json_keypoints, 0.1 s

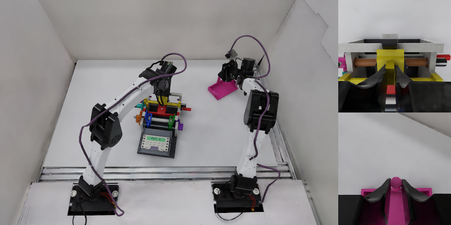R 609 -313 95, 78 48 -41, 52 -85 0, 15. L 435 6 147, 58 -8 -81, -15 -99 0, 12. Camera -170 -14 946, 53 -1 -85, -1 -100 0
{"right": {"points": [515.7, -370.4, 144.1, 599.7, -297.9, 95.1, 618.3, -328.1, 95.0]}, "left": {"points": [365.4, 16.0, 245.0, 432.2, -10.0, 147.4, 436.9, 21.6, 147.5]}}

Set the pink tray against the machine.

{"right": {"points": [515.9, -370.4, 144.0, 604.0, -304.6, 95.0, 614.4, -321.6, 95.0]}, "left": {"points": [369.6, 19.5, 218.8, 430.1, 1.7, 115.9, 433.8, 26.9, 116.9]}}
